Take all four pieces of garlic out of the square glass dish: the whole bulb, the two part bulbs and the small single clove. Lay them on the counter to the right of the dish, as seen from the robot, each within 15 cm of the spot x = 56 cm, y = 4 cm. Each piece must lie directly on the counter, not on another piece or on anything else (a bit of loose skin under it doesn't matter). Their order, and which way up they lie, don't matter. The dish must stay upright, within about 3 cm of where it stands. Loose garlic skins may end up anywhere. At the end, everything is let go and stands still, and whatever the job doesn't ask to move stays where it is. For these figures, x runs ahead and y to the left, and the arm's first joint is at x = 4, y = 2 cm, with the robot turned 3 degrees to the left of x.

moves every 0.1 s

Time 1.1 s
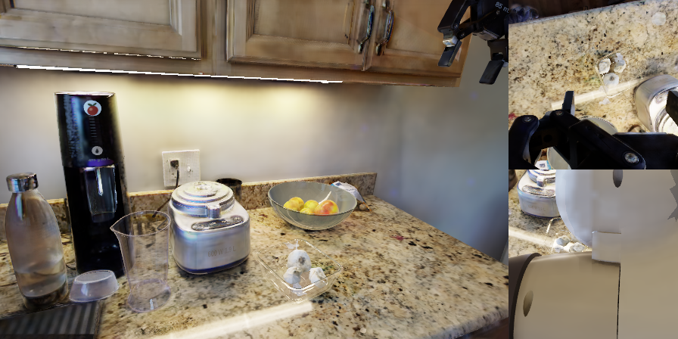C518 R586494370476597497405475481087e673428274

R494507502500501500472
R489514503500502499472
R473531508500505498475
R459546512500508497485
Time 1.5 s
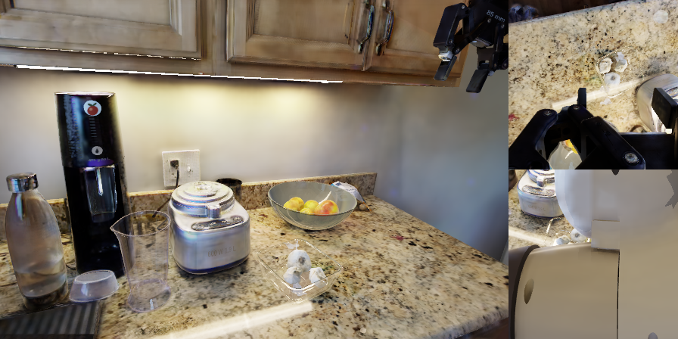C518 R583498371477597498404477483062e671427277

R447560515499512496494
R440568517498514496500
R438571519497517495500
R438571522497518494500
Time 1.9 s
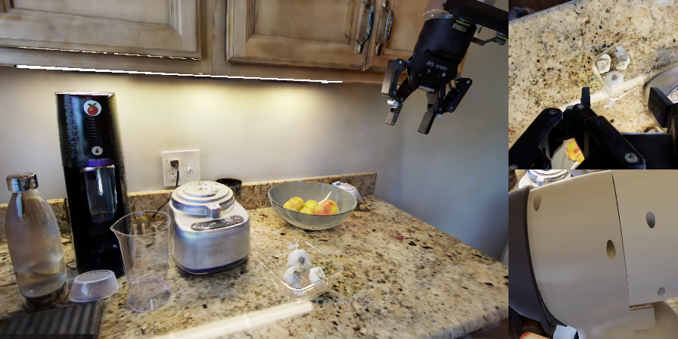C518 R567518373481598499402481496059e660424290

R438569525497520493500
R435567527498520493500
R432567528498521493500
R430568528497521494500
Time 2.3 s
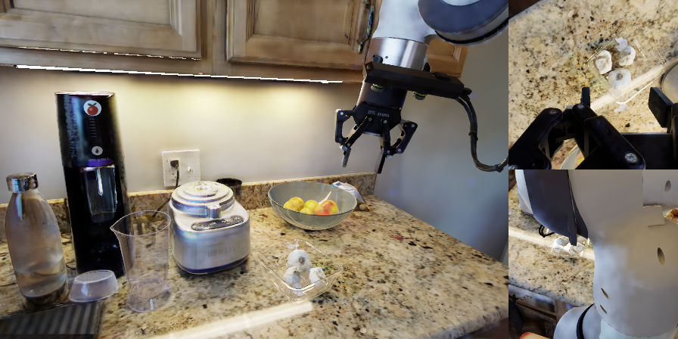C518 R551539378490600502402490515059e645425311

R431572527497520495500
R433575526496520495500
R442579521497518496500
R450581518498517496500
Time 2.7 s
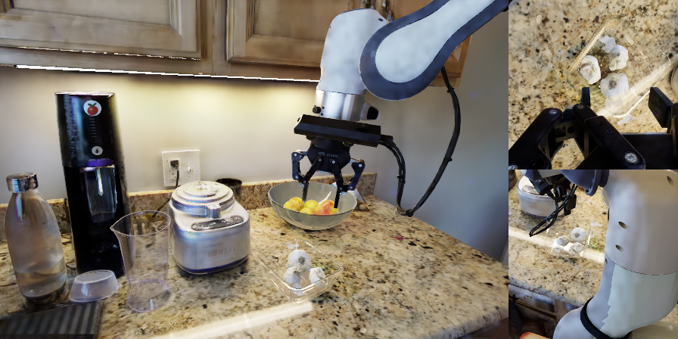C518 R536560383496600500406497533059e630435334

R464574515499514497500
R474565512500511497500
R482546511501507498500
R487531510501505499500
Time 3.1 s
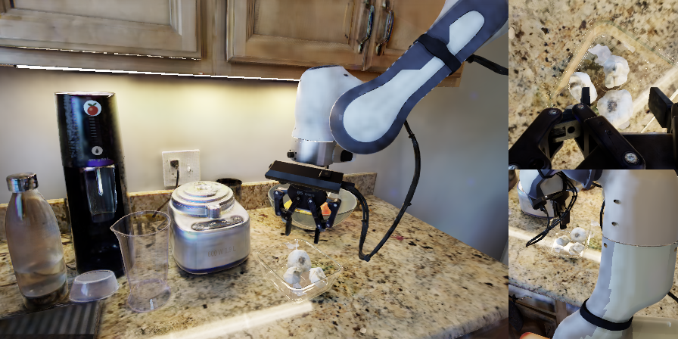C518 R530581385500600498409501542059e620447344

R490514509502503500500
R492504508502502500500
R493498507503502500500
R494497506
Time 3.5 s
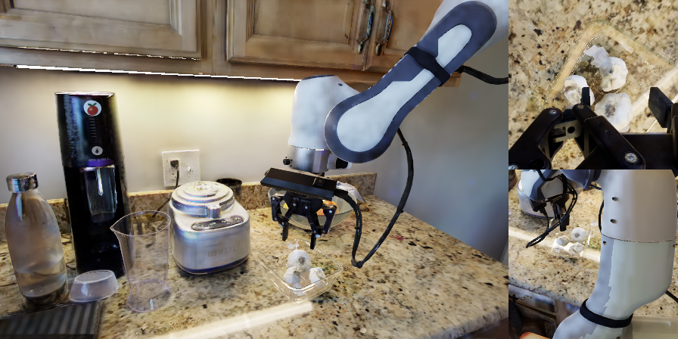C518 R529583385500600498410501544059e618450345

R495498505
R496498505
R497499504
R498499502
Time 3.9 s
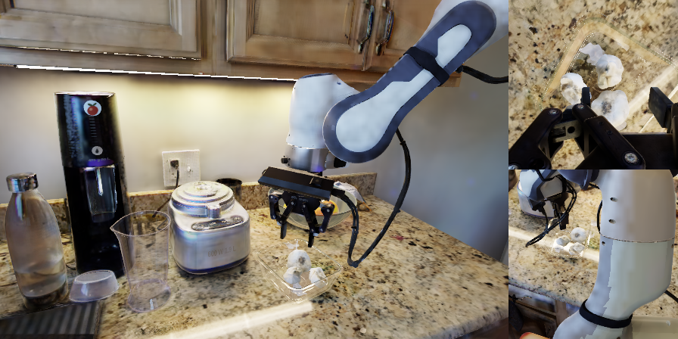C518 R528583386500600500411500545059e617450345

hold
hold
hold
hold
R501509500
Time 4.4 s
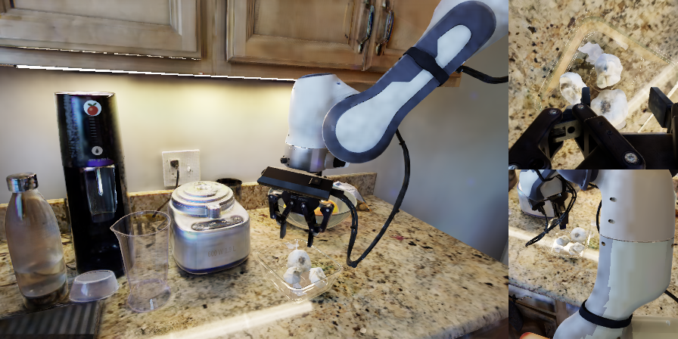C518 R528583387500600500411500545059e617450345

R501517501
R500531501
R499542502
R498536501
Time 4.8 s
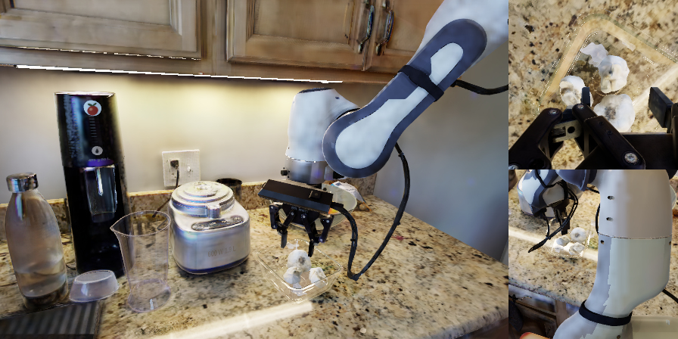C518 R529591387501600500411501545059e615454347

R497537501
R496533502
R496530502500501501500
R496521502
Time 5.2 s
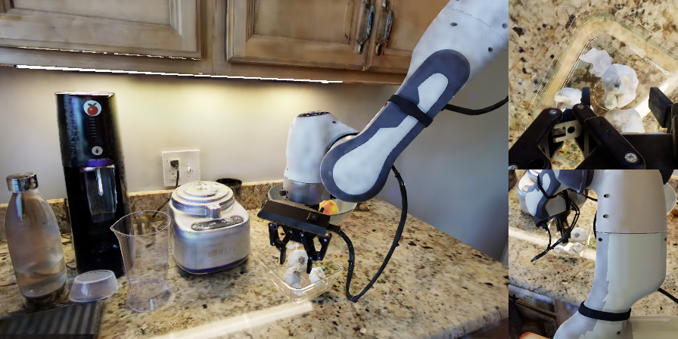C518 R529601387501600500411501545059e611460349

R496518501
R496515501
R496514501
R497513501
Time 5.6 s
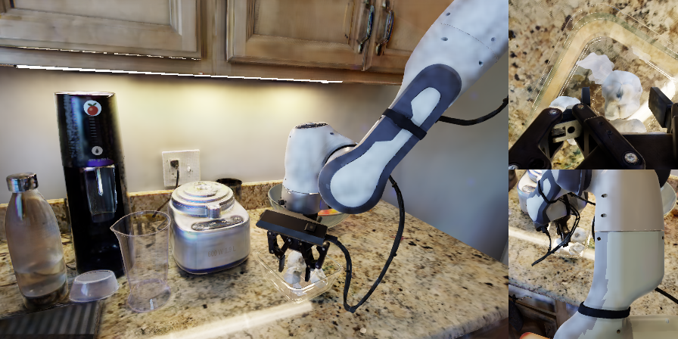C518 R529606387501600500411501545059e609463350

R497512501
R497510501
R498509501
R498509501
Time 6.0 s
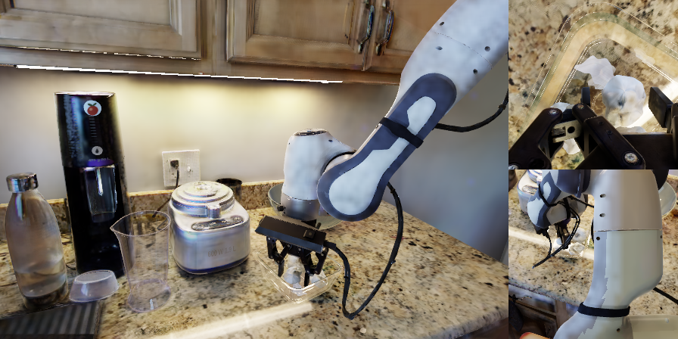C518 R529609387501600499411501545059e608465351

R498509501
R498506501
R497503501
R498501501
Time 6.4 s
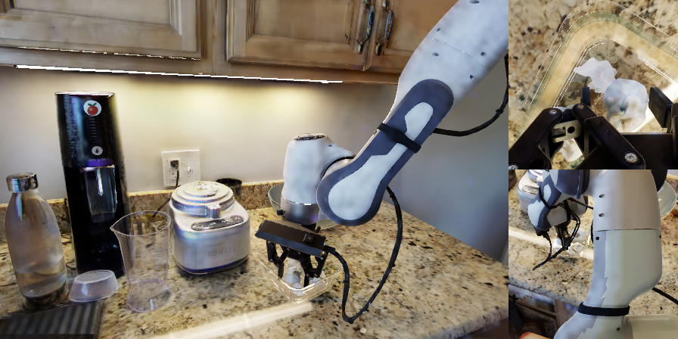C518 R529611387501600499411501545059e607467351

R498500501
hold
hold
hold
hold
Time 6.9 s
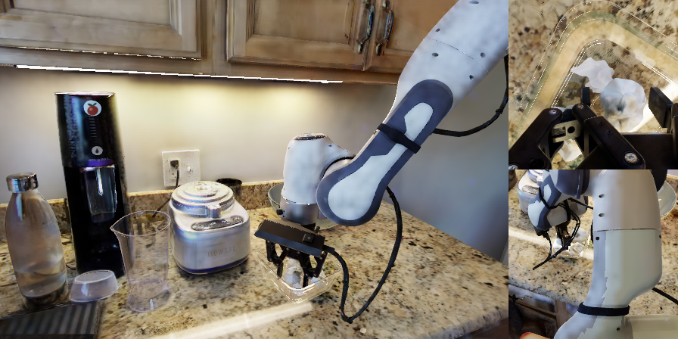C518 R528611387500600500411500546059e607467351

hold
hold
R500500500500500500460
R500500500500500500460
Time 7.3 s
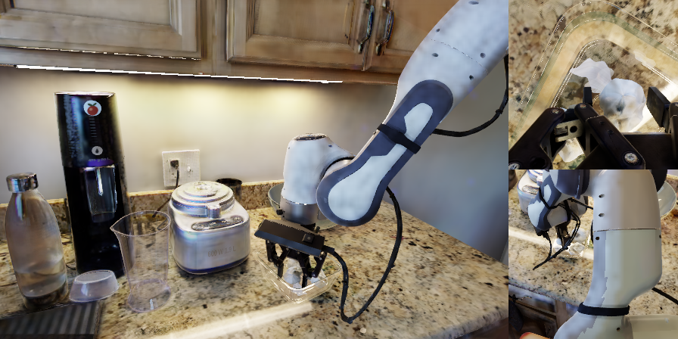C518 R528611387500600500411500546052e607467351

R500500500500500500460
R500499500500500500460
R501500500500500500460
R501500499500500500460
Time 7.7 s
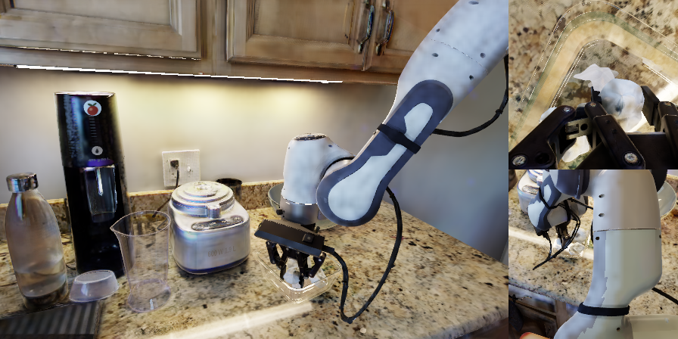C518 R528611387500600500411500546042e607467351

R501500500500500500460
R501500499
R501491499
R501483499
R501463499
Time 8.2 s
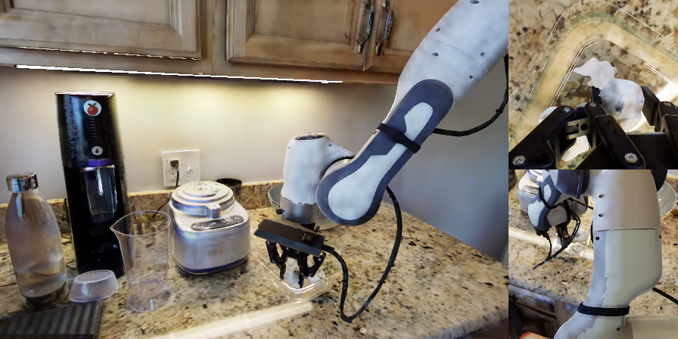C518 R528610388499600500411499546042e608466351

R501443499
R509427498
R518418495497500498490
R535431495496500498490
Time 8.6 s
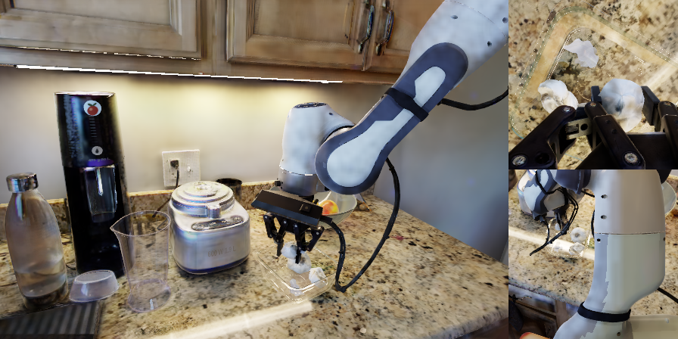C518 R526593391499600503412497547042e612457347

R548449497496499498490
R556466498496498499490
R560482498496498499490
R560490498496498499490
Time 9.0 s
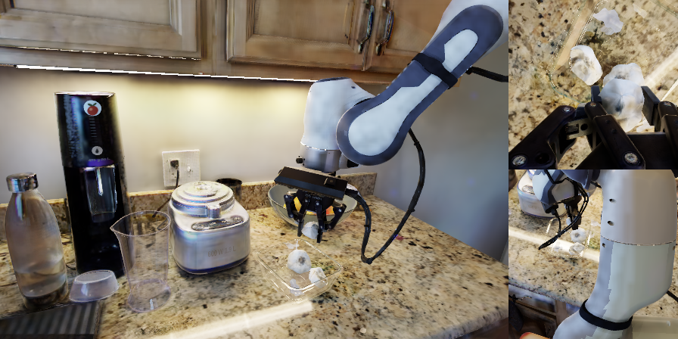C518 R539584394501600503412499548042e620447345

R557494499496498500490
R542494496497497501490
R541494497497497502490
R542493498498497502490
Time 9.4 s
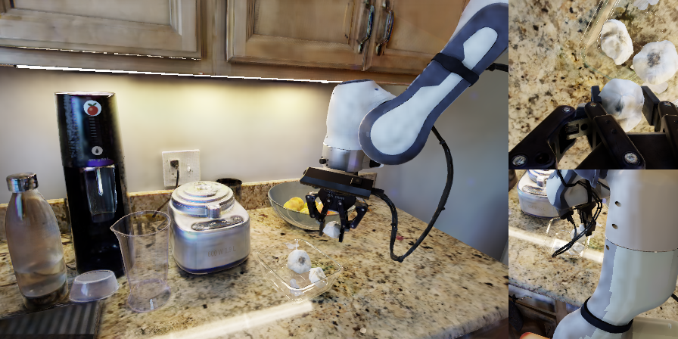C518 R552584396501600501412500547042e626443344

R548494501498498502490
R538493500498498501490
R541493501498498501490
R542494501498498501490
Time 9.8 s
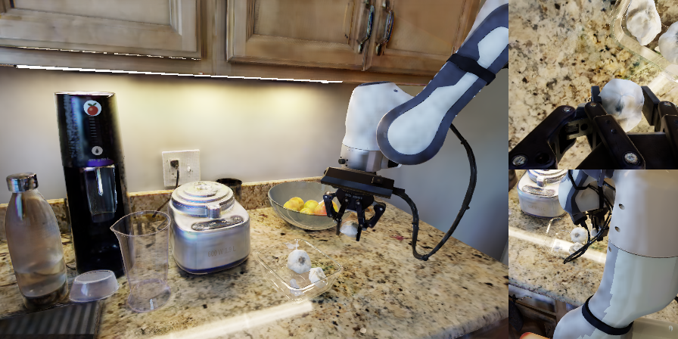C518 R562585399501600501412501547042e630441344

R548494503498498502490
R539494501499498502490
R540494502499498502490
R542494501
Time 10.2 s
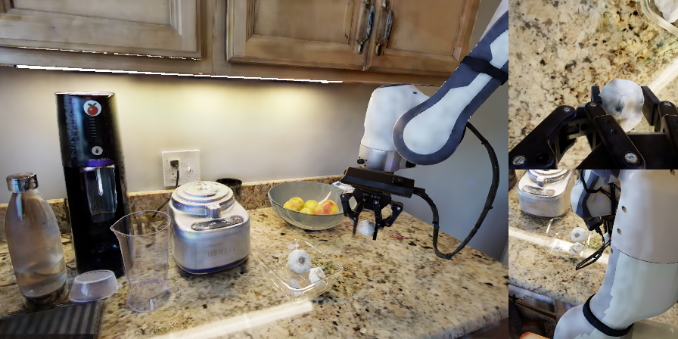C518 R574585402501600501412500547042e635439344

R547495502499498501490
R538494501
R539494502
R541494502499497502490
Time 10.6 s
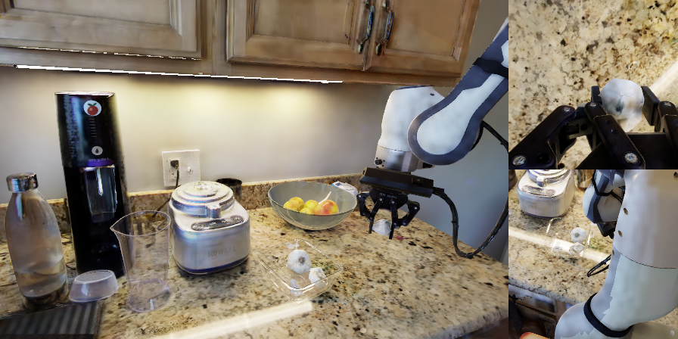C518 R585586405501600501412501547042e638437344

R546495503499497502490
R538495501
R539495502
R540495502
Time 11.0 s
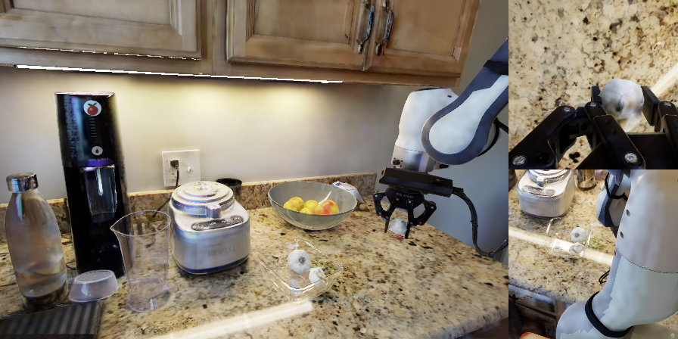C518 R596586408501600501412500547042e642436344

R545495504
R536495502
R538498502
R538501502
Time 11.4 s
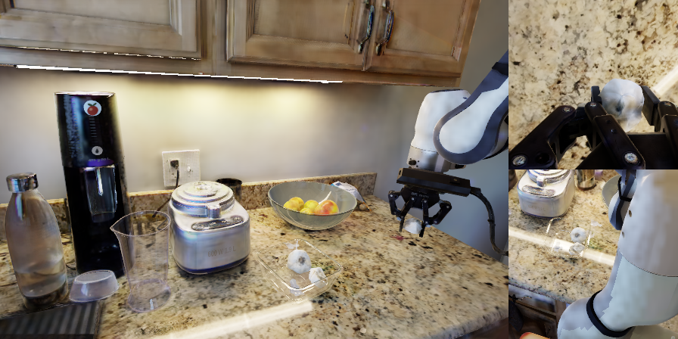C518 R607587411501600500412501547042e646435344

R544504504
R534502502
R530512502
R526522501
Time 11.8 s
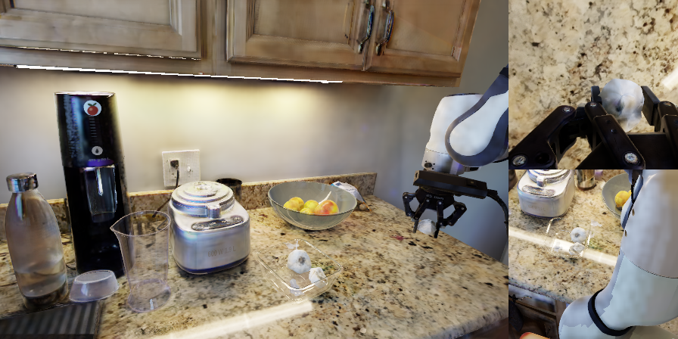C518 R618589413501600501412500547042e649436346

R527532501
R522540501
R516542500
R508538500
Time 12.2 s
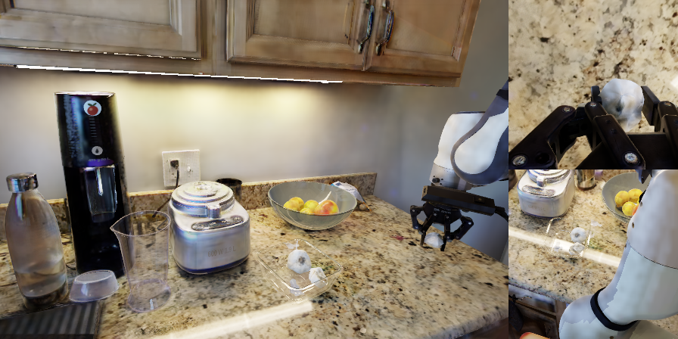C518 R624599413500600500412500548042e649440352

R504532502499497501490
R501526505499497500490
R500518505500497500490
R499514505500497500490
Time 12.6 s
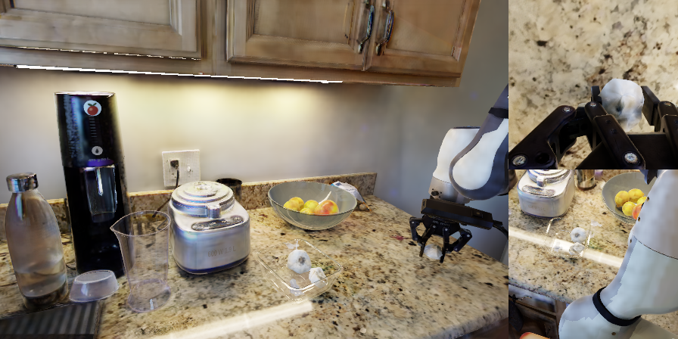C518 R625607413500600500412500548041e648445358

R499512504500497500490
R500511503
R500511503
R500512503
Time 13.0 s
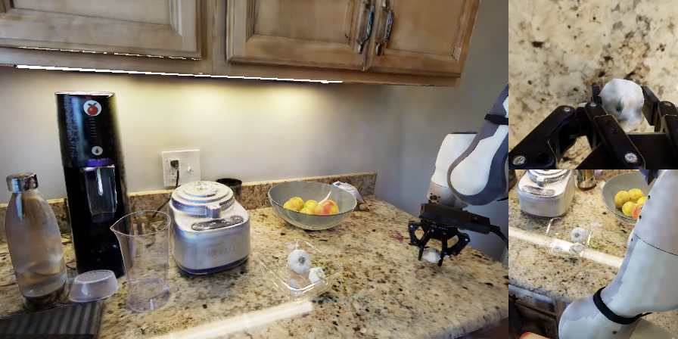C518 R625610413500600500412500548041e647448360

R500512503
R500510503
R500507503
R500504503
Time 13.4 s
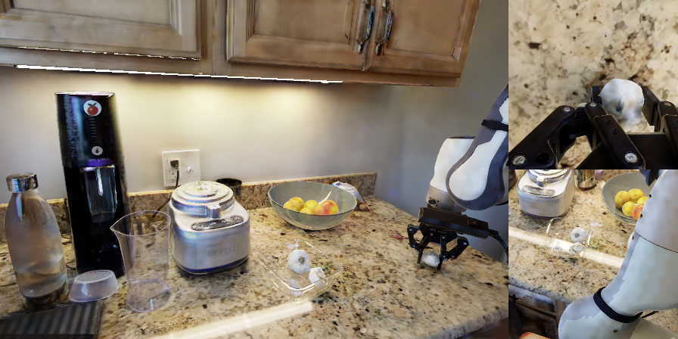C518 R625612413500600499412500548041e646450362

R500502502
R500501502
hold
hold
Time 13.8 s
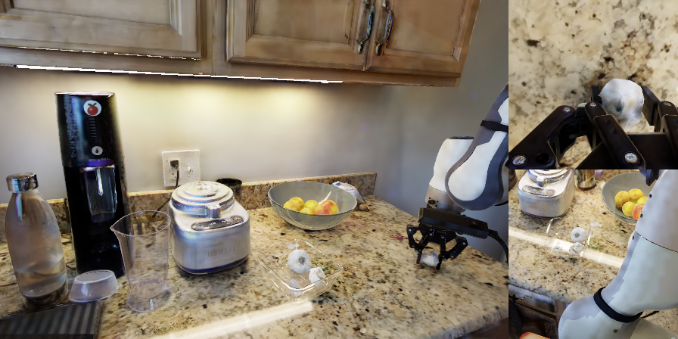C518 R625612413500600500411500546041e646450362

hold
hold
hold
hold
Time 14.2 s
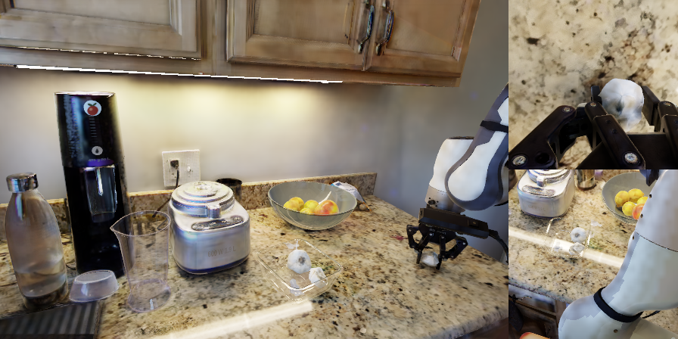C518 R625612413500600500411500545041e646450362

R500500500500500500536
R500499500500500500536
R500491500500500500536
R500483500500500500529
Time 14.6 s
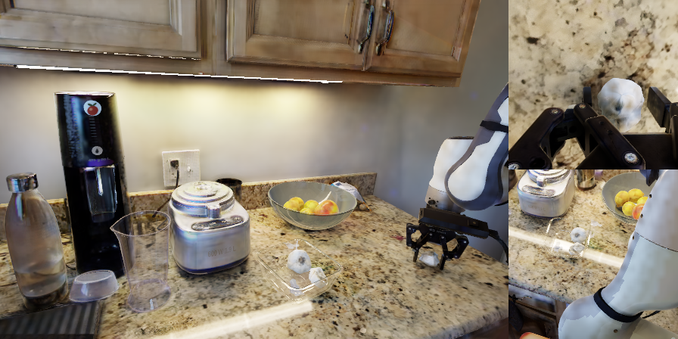C518 R625612414500600500411500545061e646449361

R500460499500498499520
R500439498500495498511
R489421492499486496500
R478411485499479494500
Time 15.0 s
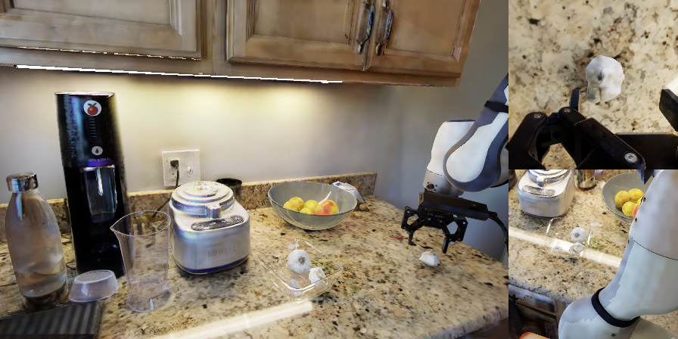C518 R622600417501600501407501538077e647443355

R461427477500472492500
R449446472500469490500
R442471470500467489500
R441489472500466489500
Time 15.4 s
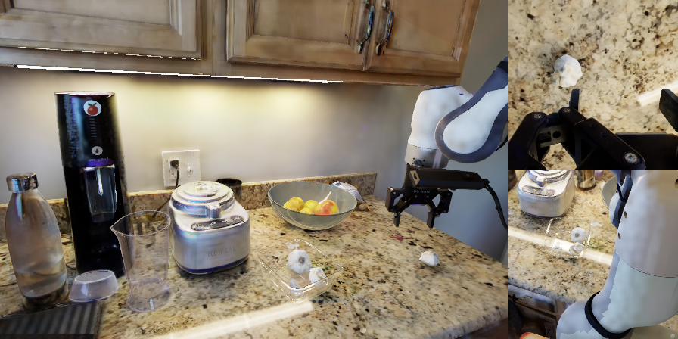C518 R605584411509600505401508506077e644435342

R443497479501467489500
R445500485501467489500
R445502489501467489500
R444503491501467489500
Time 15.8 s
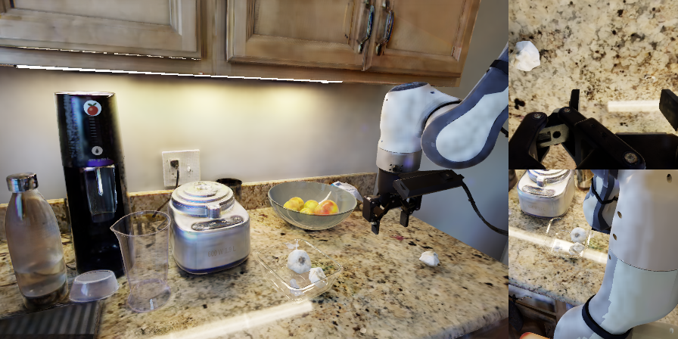C518 R587584405515598512406518472077e636436341

R443504492501467489500
R443504492501467489500
R441503492501467489500
R439503493501466489500
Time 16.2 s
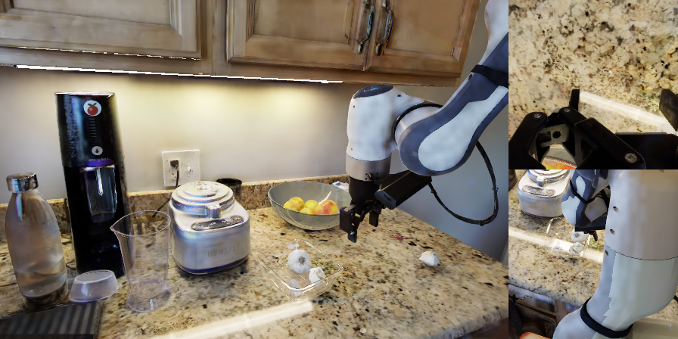C518 R569585401519596519423527442077e628440342

R436503493501466488500
R432503492502466488500
R429504492502468489500
R426504491502469490500
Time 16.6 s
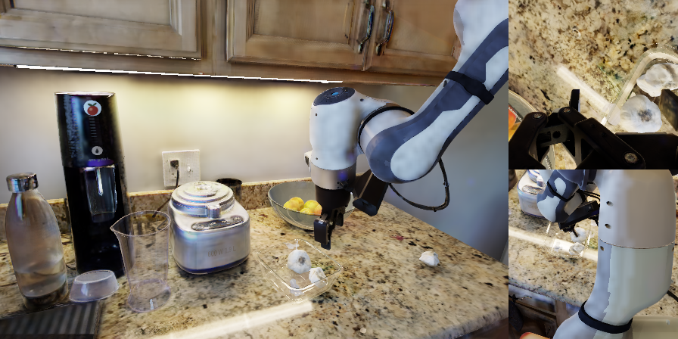C518 R549585397520594528451535420077e619447342

R433504493501475491500
R441504496501480492500
R456503500501487494500
R468502502501491496500
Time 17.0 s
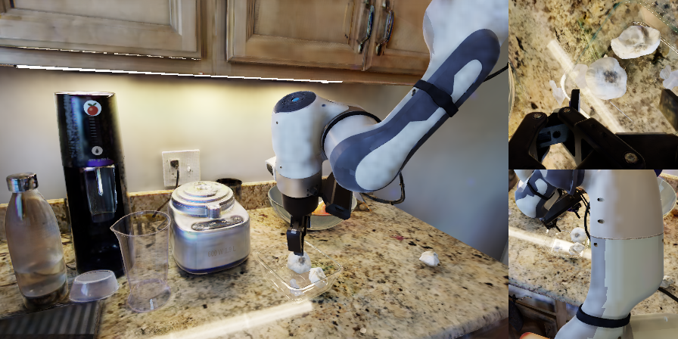C518 R532587393519592533470538412077e611454342

R482500504501495497500
R491499504501498498500
R496497503
R499496502
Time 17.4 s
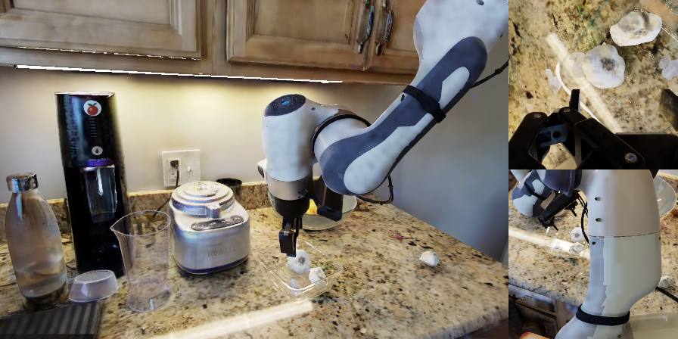C518 R529588394519592534473538411077e609456343

R499496502
R500496501
R499496501
R500498500
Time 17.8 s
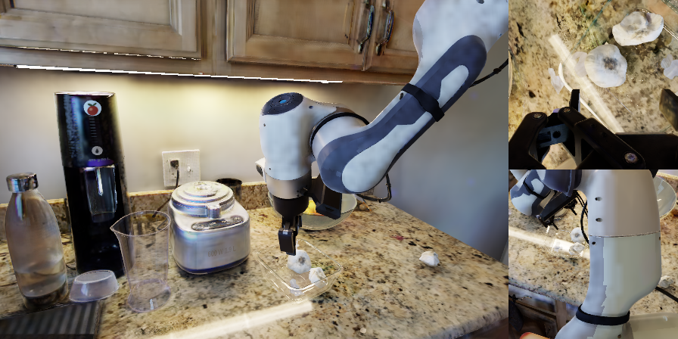C518 R529587394520592535474539412077e608456342

hold
hold
hold
hold
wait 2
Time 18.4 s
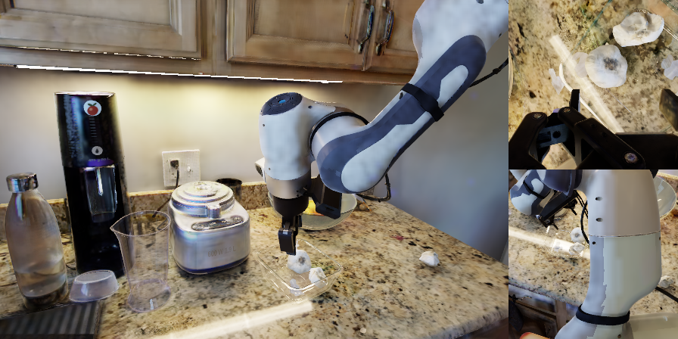C518 R529587394520592535474539412077e608456343

hold
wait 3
R500506502
R502512505499501499500
R504524510
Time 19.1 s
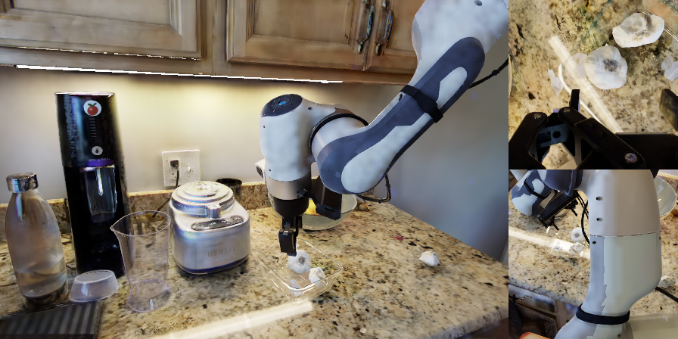C518 R530588394521592534474539412077e608457343

R505533515499503499500
R503528514
R502529514
R500526512
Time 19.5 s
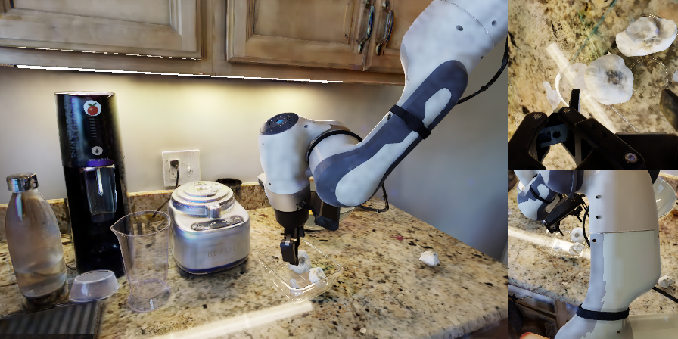C518 R532597398524592532473538412077e606463346

R500525512
R499519510
R499517509
R498514508
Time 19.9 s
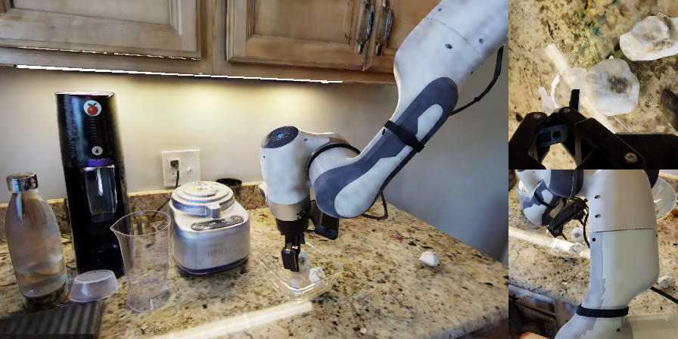C518 R533602400524592532473538412077e605466348

R498512507
R498511507
R498511506
R498508506
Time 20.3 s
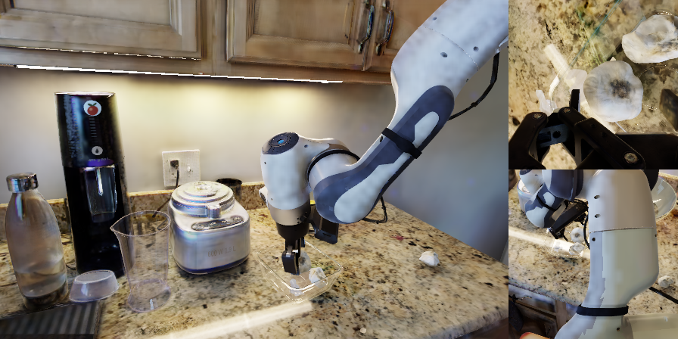C518 R534605401524592532473538411077e605468349

R498509506
R498509506
R498508505
R497506504
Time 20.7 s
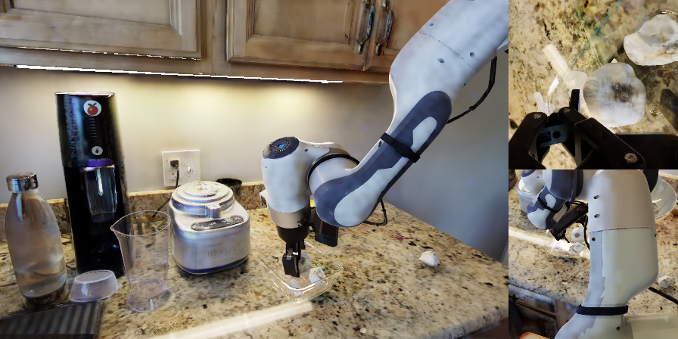C518 R534607401524592532473538411077e604470350

R497503504
R496502503
R496501503
R497501503
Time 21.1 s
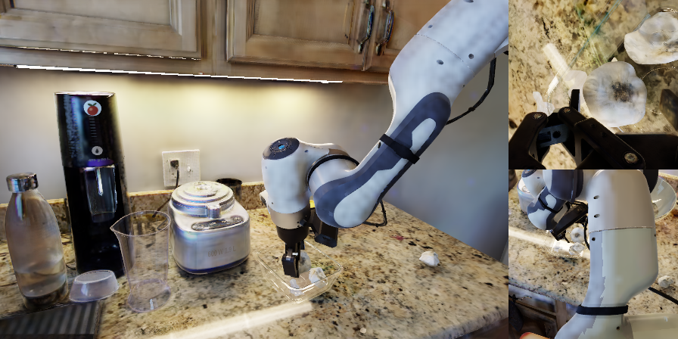C518 R534608402523592532473538411077e604470350

R498501503
R499501501
hold
R499500498
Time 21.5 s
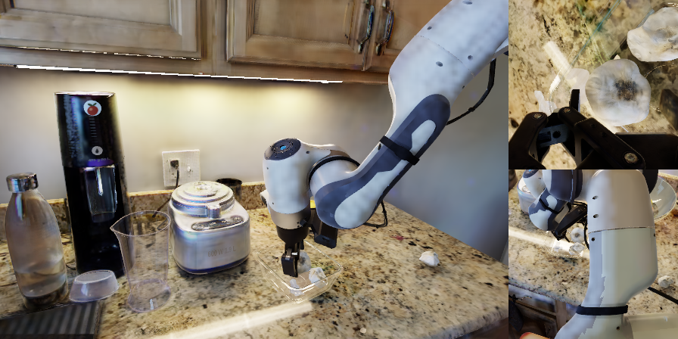C518 R534608403522592533472538412077e604470350

hold
hold
hold
hold
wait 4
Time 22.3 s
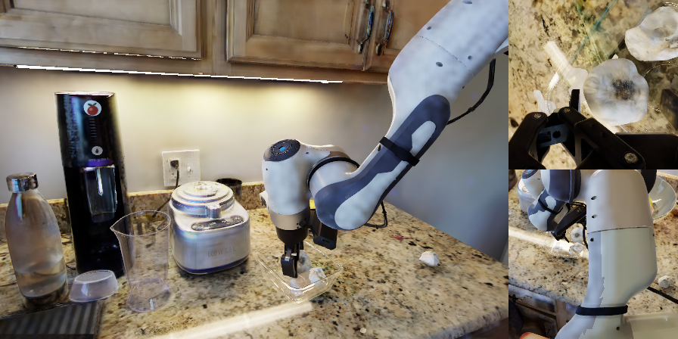C518 R533608402522592533472539412077e603470349

R500499500499500499460
R500499500499500499460
R500499500499500499460
R501499499499500499460
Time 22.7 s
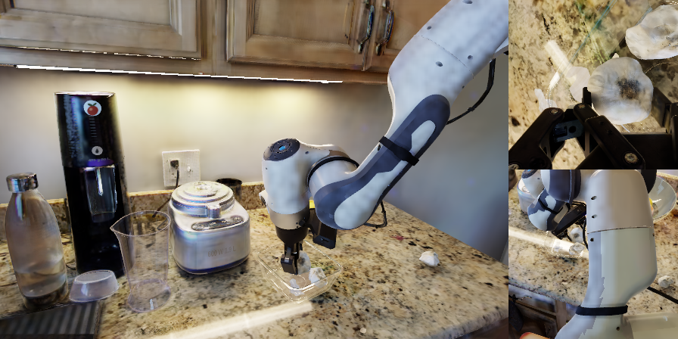C518 R533608403522592533472539412057e603470349

R502500499499500499460
R502500499499500499460
R502500499499500499460
hold
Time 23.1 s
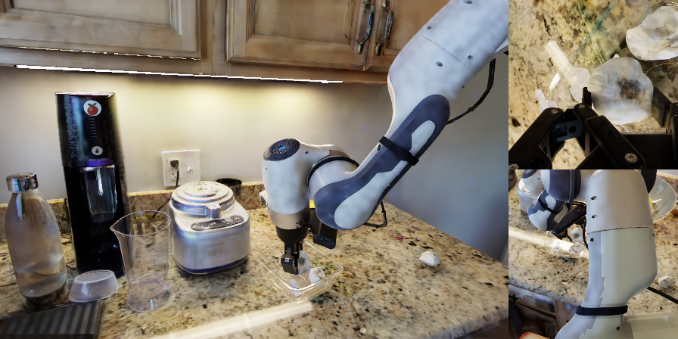C518 R533608403522592533472539412057e603470349

hold
hold
hold
hold
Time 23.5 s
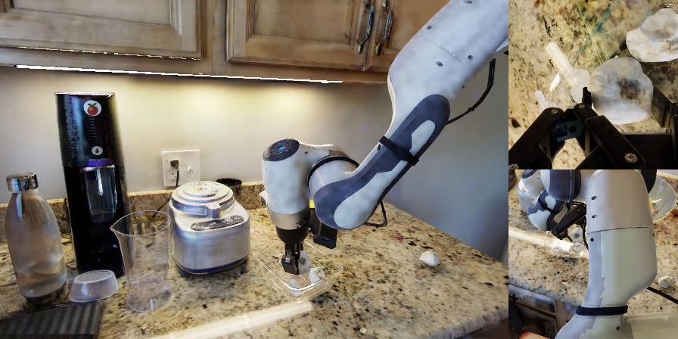C518 R534608403523591533472539412057e603470349

hold
R499492499
R499484500
R499464500
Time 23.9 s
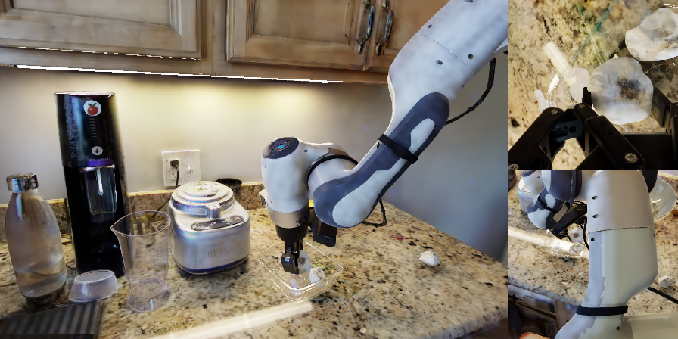C518 R533607402523592532472538412057e604469349

R501445500
R507429501
R514421501
R530436504
